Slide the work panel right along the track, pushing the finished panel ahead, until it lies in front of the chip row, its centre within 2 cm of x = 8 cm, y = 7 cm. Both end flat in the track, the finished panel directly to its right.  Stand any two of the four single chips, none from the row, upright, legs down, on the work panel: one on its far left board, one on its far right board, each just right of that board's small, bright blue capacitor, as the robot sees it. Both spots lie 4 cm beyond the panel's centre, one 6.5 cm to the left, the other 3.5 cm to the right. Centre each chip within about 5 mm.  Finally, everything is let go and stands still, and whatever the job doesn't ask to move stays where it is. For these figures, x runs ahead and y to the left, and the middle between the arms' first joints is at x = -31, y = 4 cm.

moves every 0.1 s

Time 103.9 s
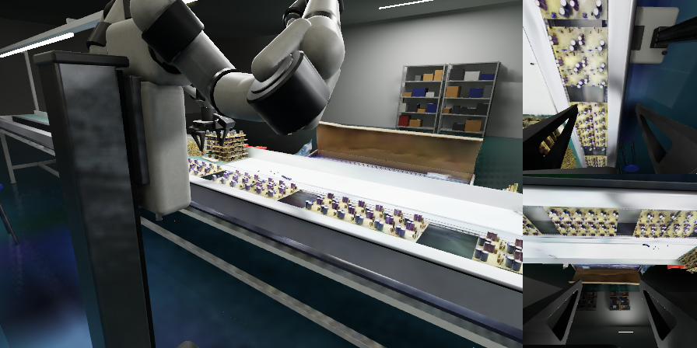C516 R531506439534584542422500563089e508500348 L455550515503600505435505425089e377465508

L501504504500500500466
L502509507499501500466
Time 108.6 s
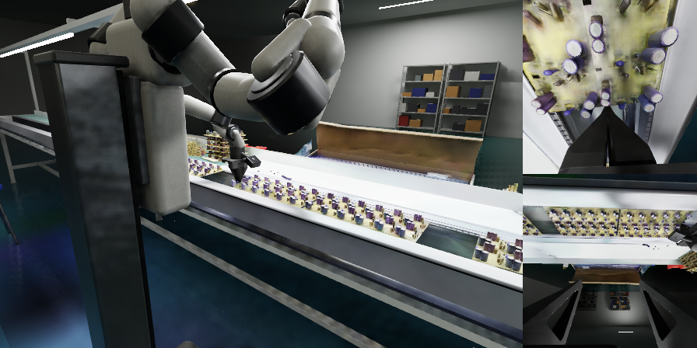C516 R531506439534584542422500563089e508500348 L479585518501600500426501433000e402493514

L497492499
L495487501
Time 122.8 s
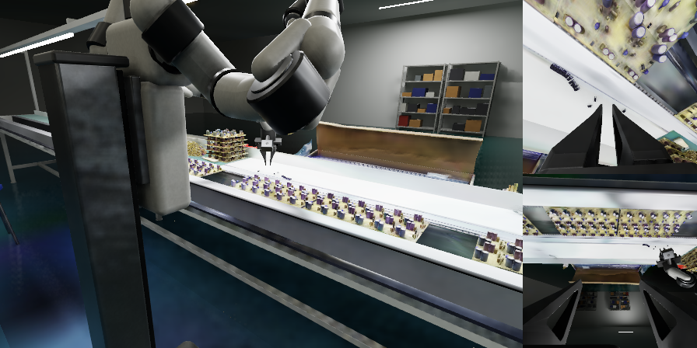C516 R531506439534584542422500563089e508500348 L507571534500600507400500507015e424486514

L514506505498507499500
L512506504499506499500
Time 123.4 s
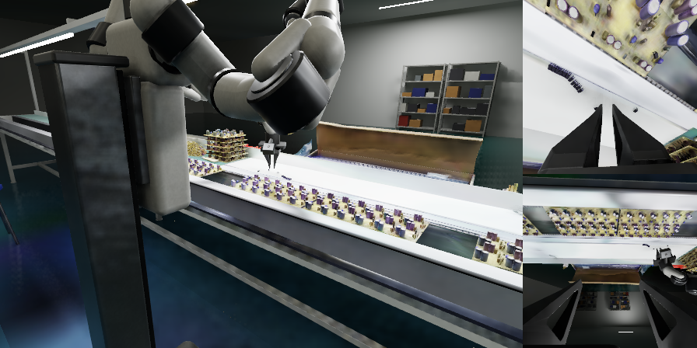C516 R531506439534584542422500563089e508500348 L511575537500600506402499519015e432489511

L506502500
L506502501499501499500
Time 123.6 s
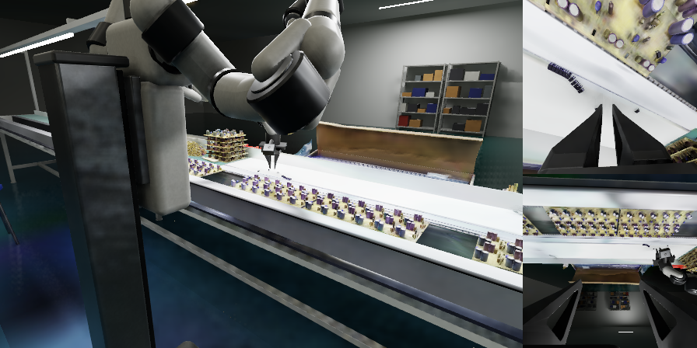C516 R531506439534584542422500563089e508500348 L511576537500600506402499519015e433489510

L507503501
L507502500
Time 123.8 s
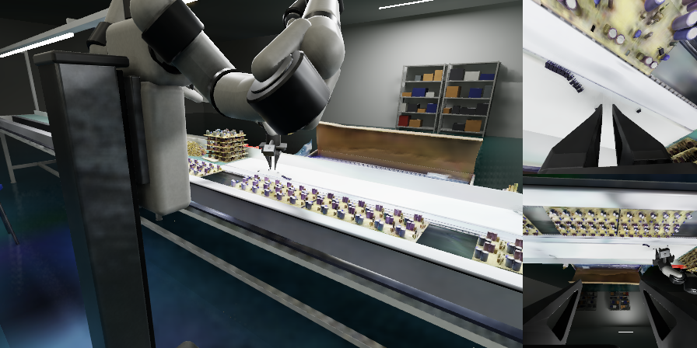C516 R531506439534584542422500563089e508500348 L512576538500600506402499519015e434490510

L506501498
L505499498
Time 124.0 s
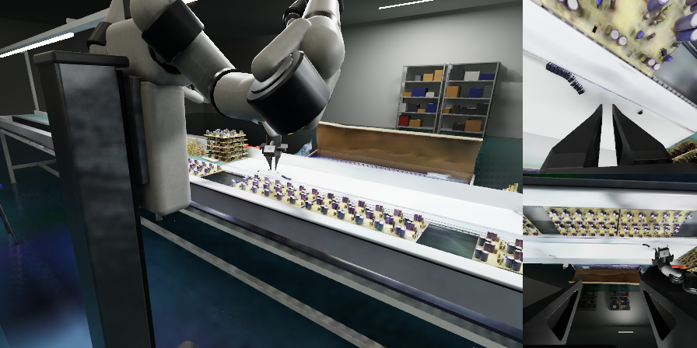C516 R531506439534584542422500563089e508500348 L512577538500600505402499520015e435490510

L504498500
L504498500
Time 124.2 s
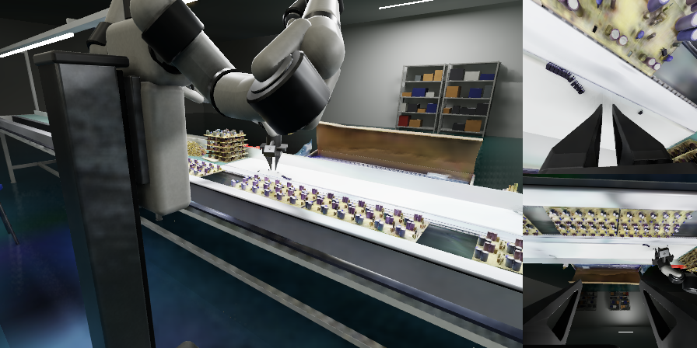C516 R531506439534584542422500563089e508500348 L512577538500600505402499520015e435490510

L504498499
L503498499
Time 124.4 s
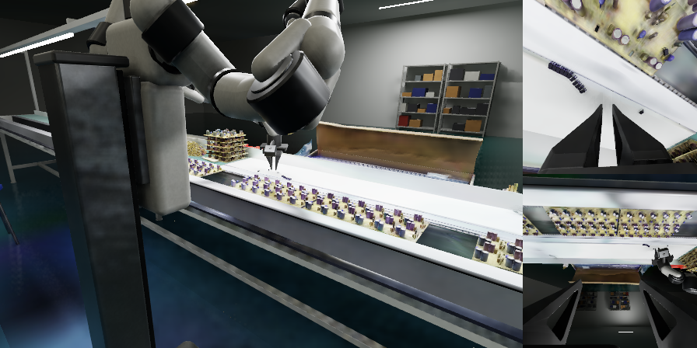C516 R531506439534584542422500563089e508500348 L513577538501600505402500519015e435490510

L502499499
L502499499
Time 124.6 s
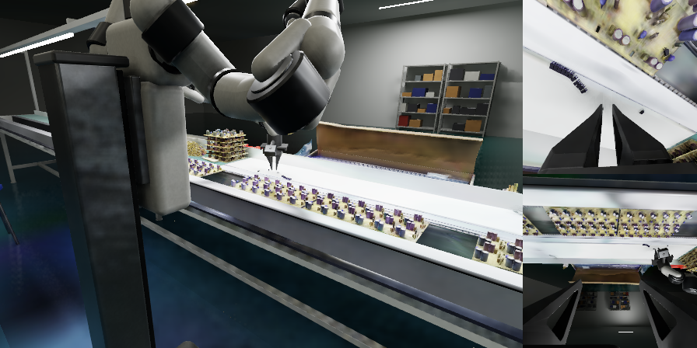C516 R531506439534584542422500563089e508500348 L513577538501600505402500519015e435490510

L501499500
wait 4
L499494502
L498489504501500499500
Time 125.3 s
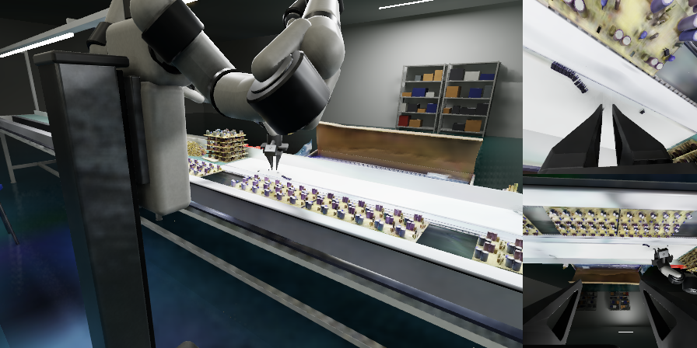C516 R531506439534584542422500563089e508500348 L513576538502600505402501520015e435490510

L492490516502500500500
L488493526503500500500
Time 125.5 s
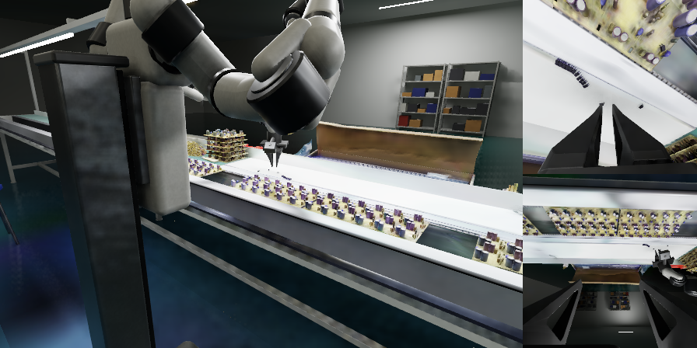C516 R531506439534584542422500563089e508500348 L513574539502600505402501521015e434489510

L489497522
L490501519503499501500
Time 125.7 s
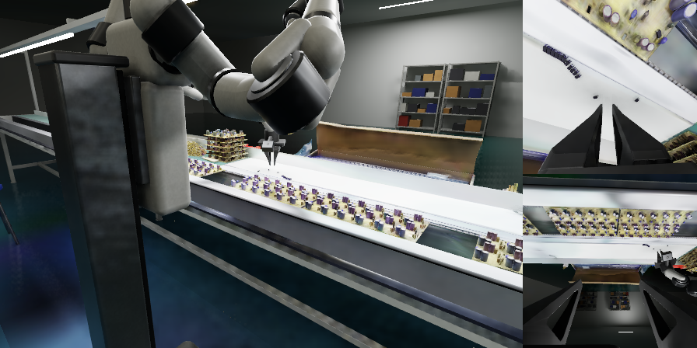C516 R531506439534584542422500563089e508500348 L511573544503600507402501520015e434488511

L492502517503500500500
L492502517
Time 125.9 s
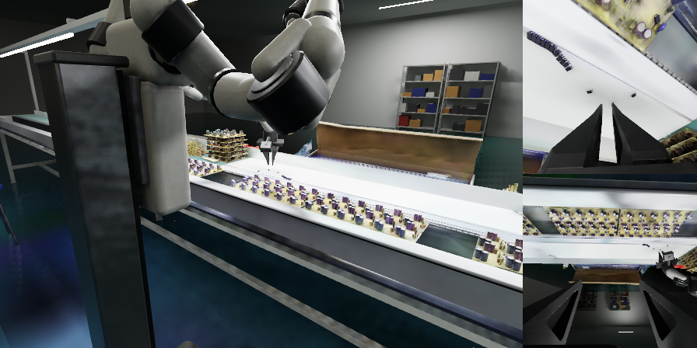C516 R531506439534584542422500563089e508500348 L509574547503600508402501520015e434488511

L495501512
L495502510502499501500
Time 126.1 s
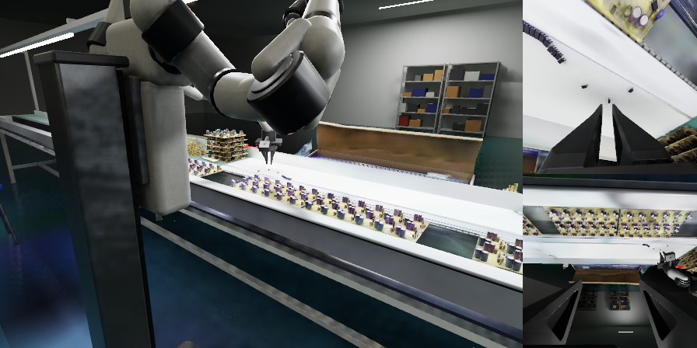C516 R531506439534584542422500563089e508500348 L508574550503600509402501520015e435488511

L498501504
L500503503
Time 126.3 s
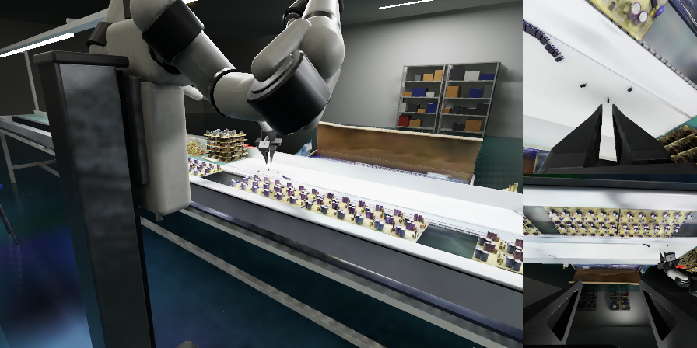C516 R531506439534584542422500563089e508500348 L508574550503599510402501520015e435488510

L498505504
L499505503
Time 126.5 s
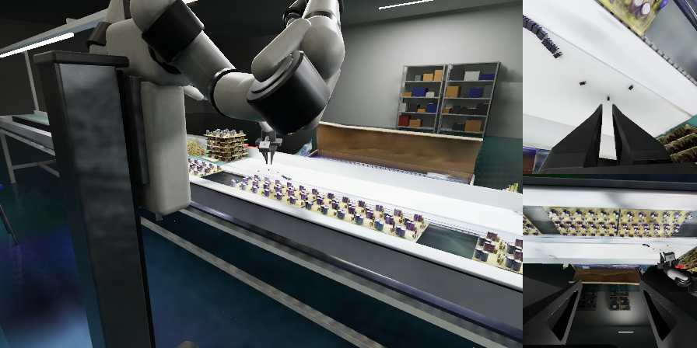C516 R531506439534584542422500563089e508500348 L508574551503599511402501520015e436488510

L498507502
L498507501
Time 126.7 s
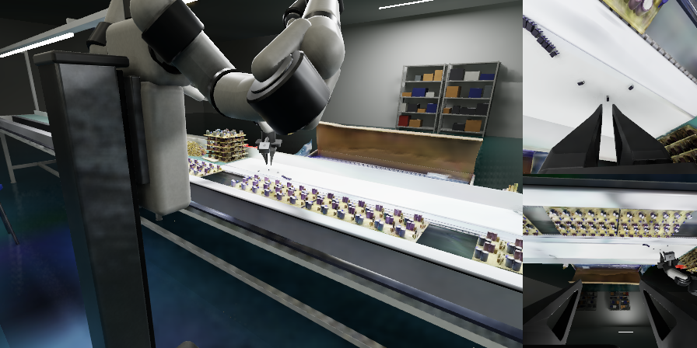C516 R531506439534584542422500563089e508500348 L508575552503599511402501519015e436489510

L498505500
L499502500
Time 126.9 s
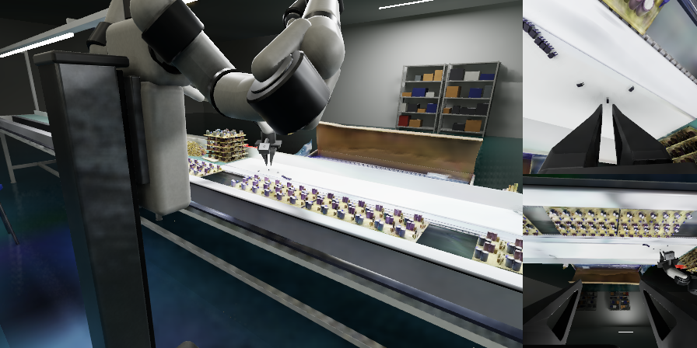C516 R531506439534584542422500563089e508500348 L508576552503599510402501520015e436489510

L499501501
L499501501
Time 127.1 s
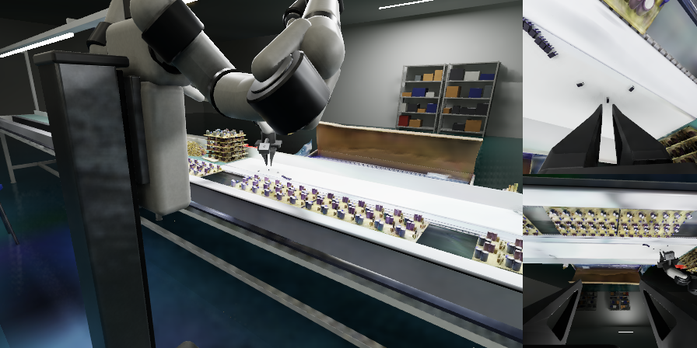C516 R531506439534584542422500563089e508500348 L508576552503599510402501520015e437489510

L498501501
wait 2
L499504501500501500500
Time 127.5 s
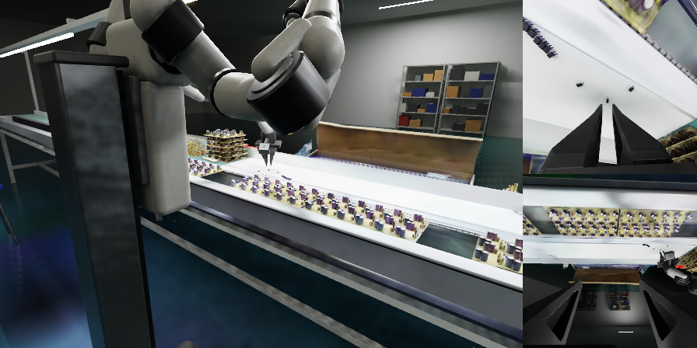C516 R531506439534584542422500563089e508500348 L508576552503599511402501520015e437489510

L500508501
L500509500
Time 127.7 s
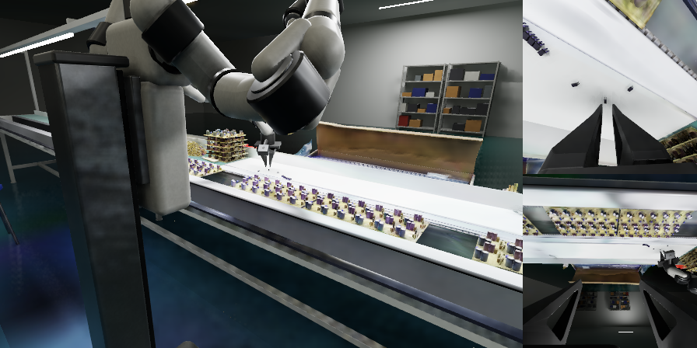C516 R531506439534584542422500563089e508500348 L507577553502599511402500520015e437489509

L502508498500502500500
L503505499
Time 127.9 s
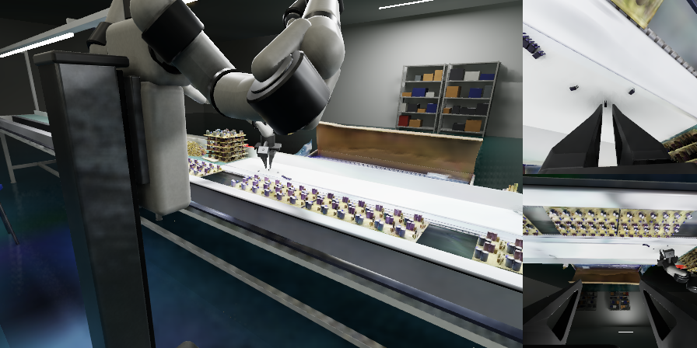C516 R531506439534584542422500563089e508500348 L507579553502599511402500521015e438490509

L502505499
L502505498
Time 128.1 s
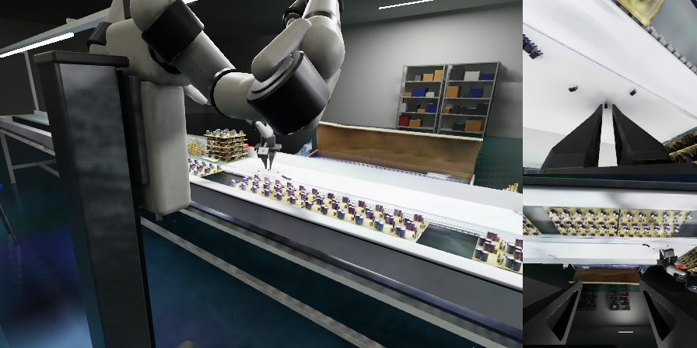C516 R531506439534584542422500563089e508500348 L507580553503599511402500522015e439491508

L501504498
L501503499
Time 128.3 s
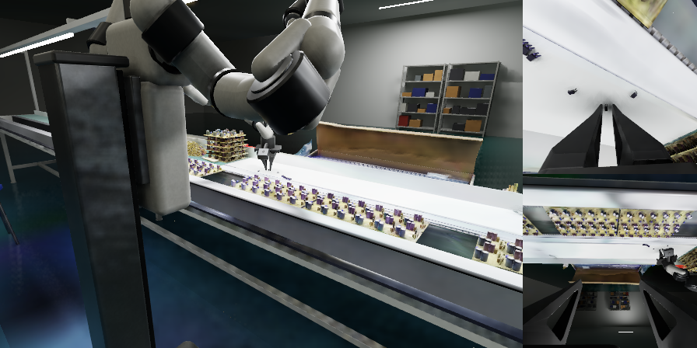C516 R531506439534584542422500563089e508500348 L507581553502599511402500522015e440491508

L501502500
L501501499500500499495
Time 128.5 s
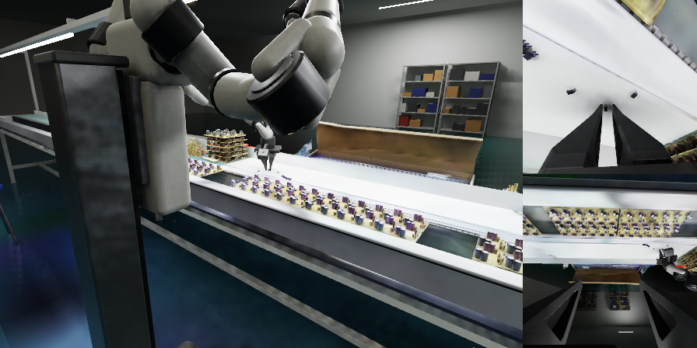C516 R531506439534584542422500563089e508500348 L507581553502599511402500522015e440492508

L501501498500500499495
L500500499500500500495
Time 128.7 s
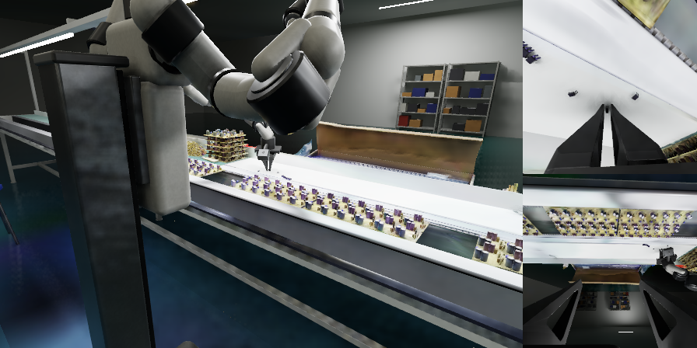C516 R531506439534584542422500563089e508500348 L508582552503599511403500523009e440492508

L499500501500499500495
L499500501500500500495
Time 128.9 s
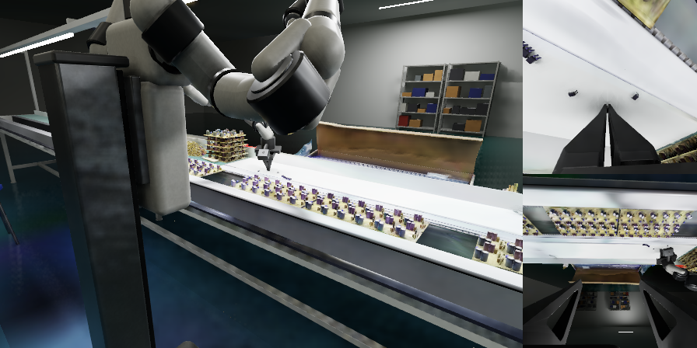C516 R531506439534584542422500563089e508500348 L508582552503599511403500523003e440492508

hold
hold
hold
L499500501500500500507
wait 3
L500492500
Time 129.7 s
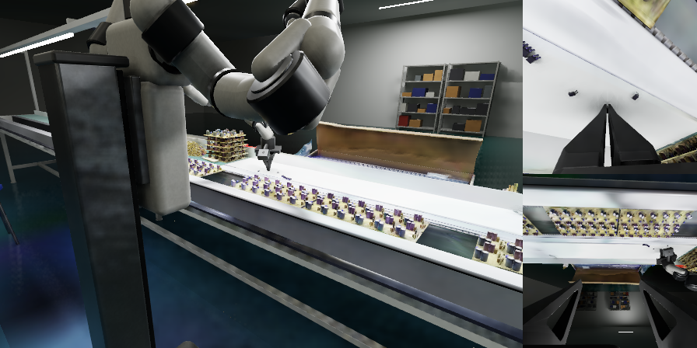C516 R531506439534584542422500563089e508500348 L508582552503599511403501522003e439491508

L500484500
L499474491500494501500
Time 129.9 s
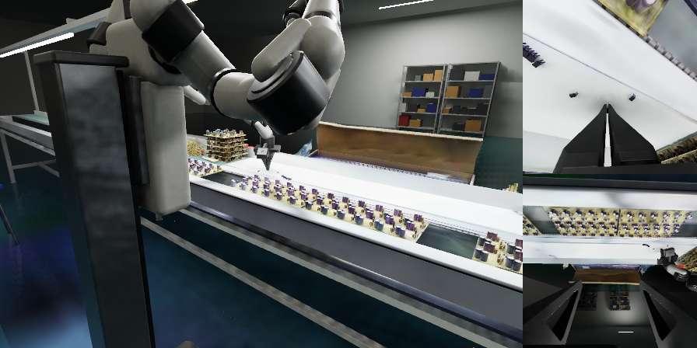C516 R531506439534584542422500563089e508500348 L507579551503599510402501520003e436490509

L502464481501489501500
L500476471501488501500
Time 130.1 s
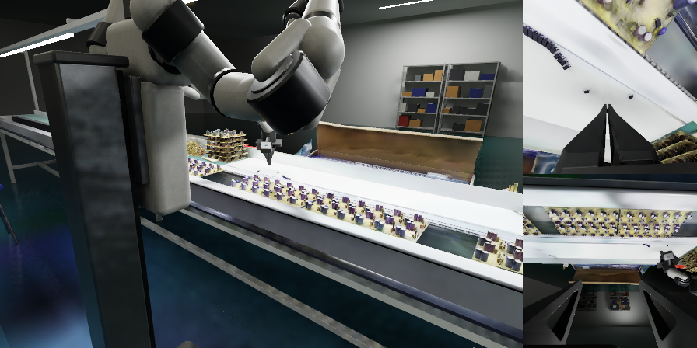C516 R531506439534584542422500563089e508500348 L509572545503599510401501512003e431487512

L498490470501488501500
L495500467500488501500
